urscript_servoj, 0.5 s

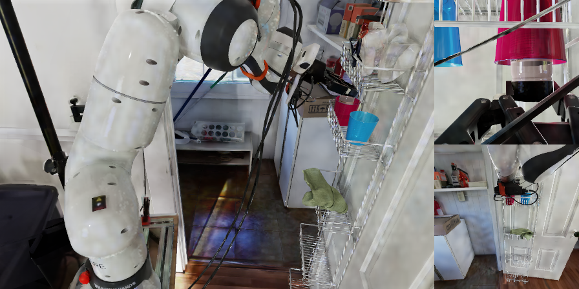R joints 21 25 28 -97 -92 119 112, 663 420 357, 89 -23 -39, 25 97 0, 45. Camera 179 -369 669, 6 84 -54, 100 -7 1
servoj([0.3692, 0.4439, 0.4903, -1.6868, -1.6021, 2.0854, 1.9524])
rq_move(126)

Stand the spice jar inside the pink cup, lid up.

servoj([0.3681, 0.4439, 0.4923, -1.6854, -1.5969, 2.0858, 1.9439])
rq_move(82)
